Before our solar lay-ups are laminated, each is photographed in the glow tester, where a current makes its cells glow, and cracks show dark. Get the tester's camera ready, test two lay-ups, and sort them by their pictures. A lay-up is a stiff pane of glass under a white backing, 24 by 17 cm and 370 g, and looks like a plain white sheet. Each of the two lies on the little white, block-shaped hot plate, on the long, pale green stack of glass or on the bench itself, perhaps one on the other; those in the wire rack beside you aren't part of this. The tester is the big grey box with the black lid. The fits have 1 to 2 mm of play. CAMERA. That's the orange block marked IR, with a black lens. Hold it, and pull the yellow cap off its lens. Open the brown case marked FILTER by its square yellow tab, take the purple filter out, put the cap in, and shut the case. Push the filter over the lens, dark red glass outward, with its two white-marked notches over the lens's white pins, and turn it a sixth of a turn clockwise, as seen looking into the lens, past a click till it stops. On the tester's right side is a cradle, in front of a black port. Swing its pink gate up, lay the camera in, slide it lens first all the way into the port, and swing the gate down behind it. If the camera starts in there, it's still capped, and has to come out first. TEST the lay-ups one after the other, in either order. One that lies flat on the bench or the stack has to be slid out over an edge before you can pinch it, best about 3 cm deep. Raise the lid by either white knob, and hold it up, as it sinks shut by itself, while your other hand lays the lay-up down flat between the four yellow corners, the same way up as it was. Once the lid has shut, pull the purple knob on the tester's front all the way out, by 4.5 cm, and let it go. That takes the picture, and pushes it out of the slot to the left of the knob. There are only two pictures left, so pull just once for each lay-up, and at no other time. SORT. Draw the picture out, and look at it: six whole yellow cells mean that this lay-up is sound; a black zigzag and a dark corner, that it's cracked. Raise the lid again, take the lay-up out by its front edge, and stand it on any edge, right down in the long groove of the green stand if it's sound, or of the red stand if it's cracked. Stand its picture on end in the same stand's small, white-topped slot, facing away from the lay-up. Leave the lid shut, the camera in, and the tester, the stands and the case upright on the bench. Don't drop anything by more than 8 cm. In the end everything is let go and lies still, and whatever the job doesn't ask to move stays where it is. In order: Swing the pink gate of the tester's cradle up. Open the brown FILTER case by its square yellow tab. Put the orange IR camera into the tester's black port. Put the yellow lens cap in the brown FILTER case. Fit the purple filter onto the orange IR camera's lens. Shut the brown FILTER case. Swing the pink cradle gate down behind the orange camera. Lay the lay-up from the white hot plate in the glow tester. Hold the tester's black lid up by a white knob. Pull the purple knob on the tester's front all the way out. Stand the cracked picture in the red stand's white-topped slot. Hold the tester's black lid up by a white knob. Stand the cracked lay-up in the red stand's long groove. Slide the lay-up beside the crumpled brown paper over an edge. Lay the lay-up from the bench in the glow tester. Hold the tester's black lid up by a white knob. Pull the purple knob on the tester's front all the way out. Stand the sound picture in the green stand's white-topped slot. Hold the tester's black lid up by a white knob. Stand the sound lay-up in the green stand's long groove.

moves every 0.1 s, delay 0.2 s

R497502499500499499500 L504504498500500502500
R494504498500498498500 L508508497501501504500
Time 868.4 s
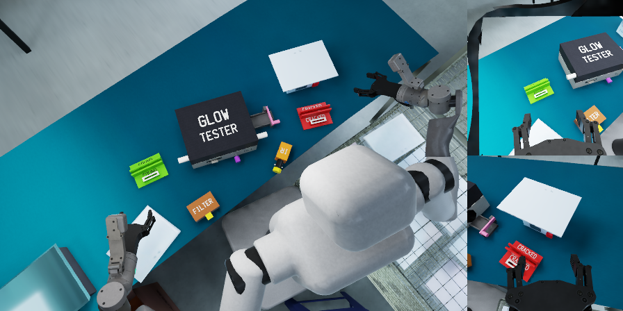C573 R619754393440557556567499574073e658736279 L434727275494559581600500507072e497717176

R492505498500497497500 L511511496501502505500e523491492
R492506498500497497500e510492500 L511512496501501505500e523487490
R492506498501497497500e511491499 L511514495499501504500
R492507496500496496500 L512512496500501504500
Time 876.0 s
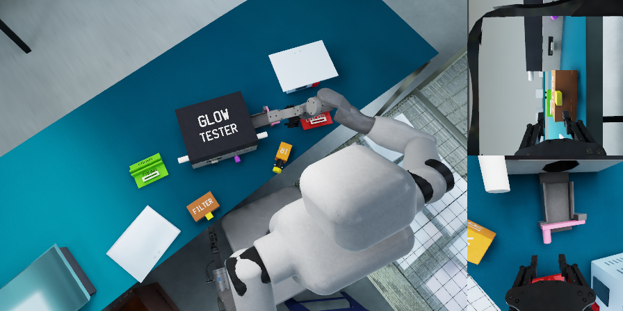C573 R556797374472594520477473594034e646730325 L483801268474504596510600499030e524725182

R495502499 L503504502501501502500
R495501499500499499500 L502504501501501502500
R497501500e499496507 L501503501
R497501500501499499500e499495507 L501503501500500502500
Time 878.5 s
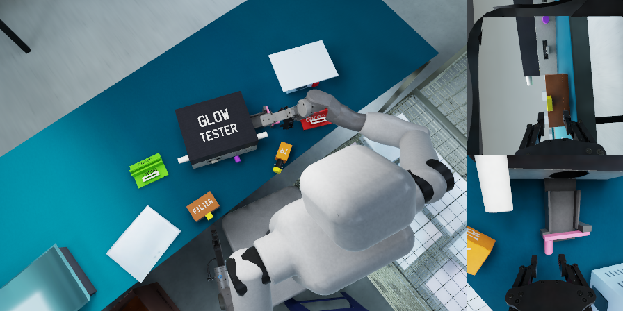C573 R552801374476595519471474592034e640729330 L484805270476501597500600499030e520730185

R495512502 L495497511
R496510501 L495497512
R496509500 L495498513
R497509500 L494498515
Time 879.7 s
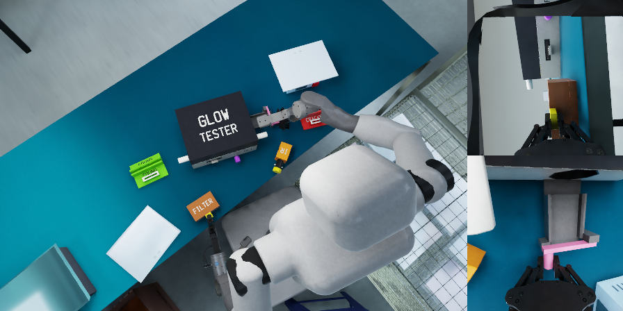C573 R550809376476595518471475592015e636732329 L480804281475500597500600500010e519733188

hold
hold
hold
R498494501
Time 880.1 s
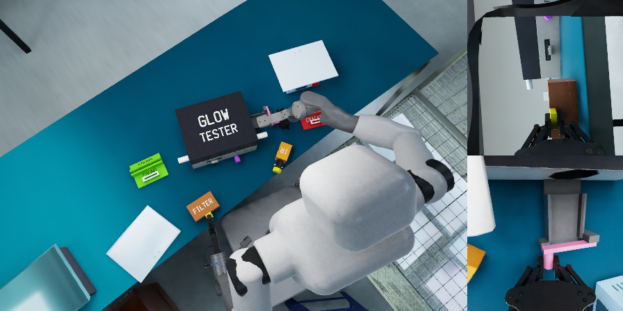C573 R550809376477595519471475592015e636732329 L480804281475500597500600500010e519733188

R498488502
R497484503
R497488503
R497485505500499501507 L499495502493500496500
R496479509 L497490504487500491500
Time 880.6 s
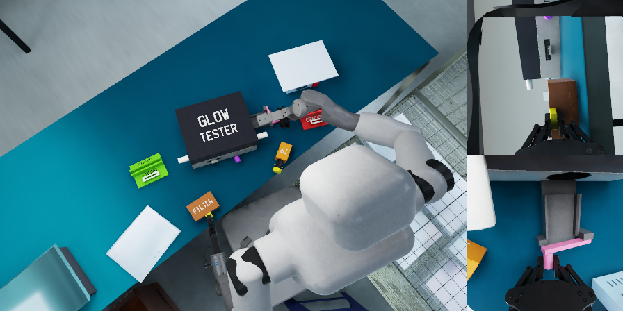C573 R550805376477595519471475592015e637730331 L480804281475500597500600500010e519732187

R495479512 L496487505484500489500
R494483512 L496487506484500490500e498468476
R494485514501500501509 L496487506484500490500e494471480
R494485515 L496487506485501490500
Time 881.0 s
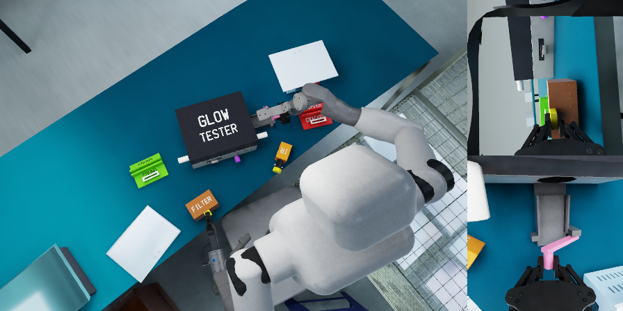C573 R549799379476596517470476592015e636728333 L479801283476520595513598482010e521724180

R494487516e495488513 L495487506485501490500
R494490514e495488513 L495488507485501490500
R496491517 L494489507485500490500
R496493515 L494491508486500491500
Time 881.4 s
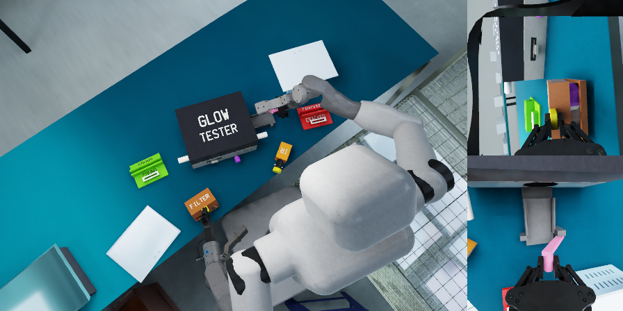C573 R547794384475595518470475592015e634725337 L477797286481545587528588461010e519715174

R496496508 L495493506491501495500
R496497509 L494494507491501495500
R495497511 L493494508488500492500
R495498509e495491508 L494495507491500494500
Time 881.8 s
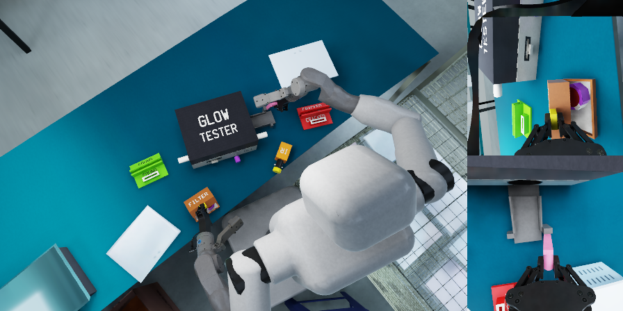C573 R546792389476595519470474592015e632723340 L475795288488562578538575446010e515714173

R495499509e495491509 L493495507491500495500
R497499514 L492495509488500492500
R497499511 L493496508491501495500
R496500509 L493496508492501495500
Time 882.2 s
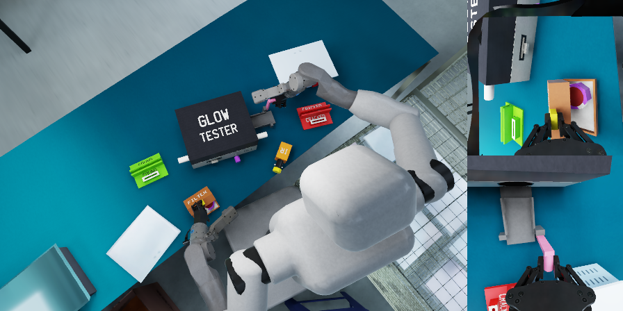C573 R544792393476595518470475592015e630720342 L474793291496574567546561435010e508719176

R495501510 L493497508490500493500
R495501510 L492497509491500494500
R496502509 L492498509492500495500
R496502508 L494499509492500495500
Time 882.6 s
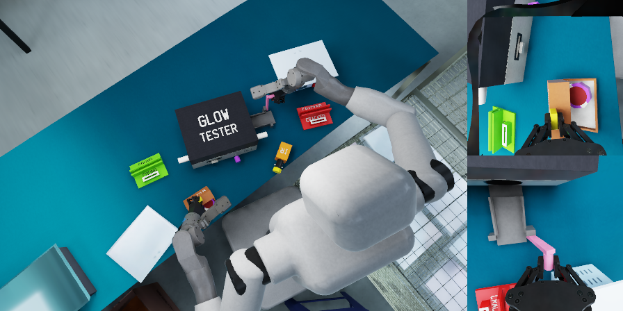C573 R543792397476595518470475592015e627720344 L472793293504583555551546427010e498725182

R496503507e494494505 L494499508492500495500
R496502507e495494505 L495499507493500496500e466498515
R497502506 L495499507494500497500e464492513
R497503505 L496500506495501497500
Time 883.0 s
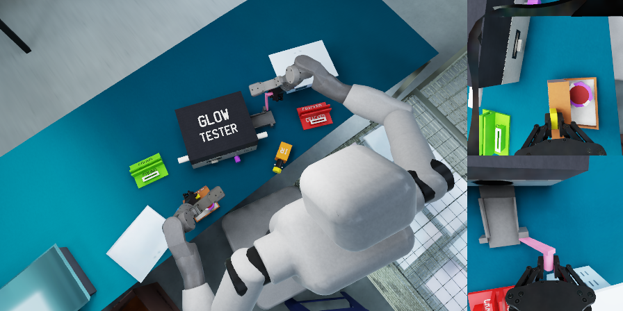C573 R542793400476595518471475592015e625719345 L470792296510588546554534423010e489730189

R497503505 L495500506495501497500
R497502504 L495500505495500497500e471489512
R498502503 L496499505496500498500e469484510
R498502503 L496500503496501499500
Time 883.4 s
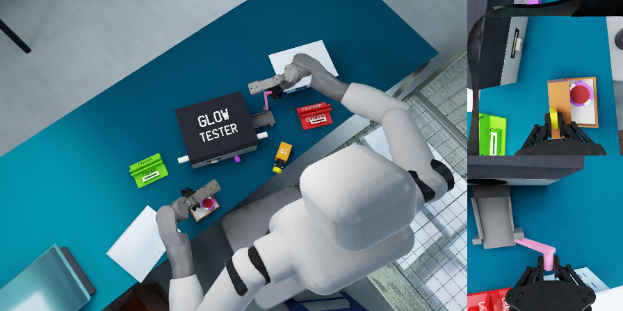C573 R541795402476595518471475592015e622718346 L469793298516591538556523420010e476728195

R498502503 L496501503497500499500
R498502503501500500507 L497501503498500498500e481487507
R498501502 L497500503498500498500e477482507
R498501502 L496501501497500499500
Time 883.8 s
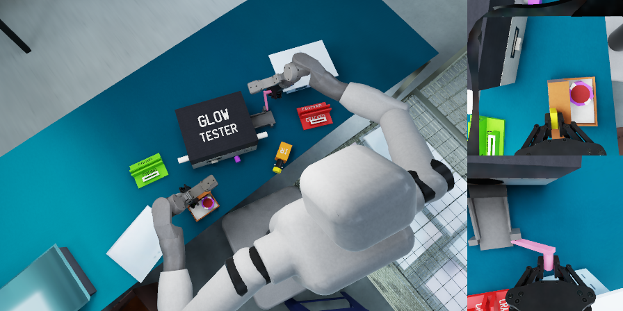C573 R541796404476595519471475592015e621718346 L468793299520592533556517419010e468724198

R498502502 L496501502497500499500
R498502502 L497501502497500499500e485489510
R498502502 L497501502497500499500e482485510
R498502502 L497501502497500499500
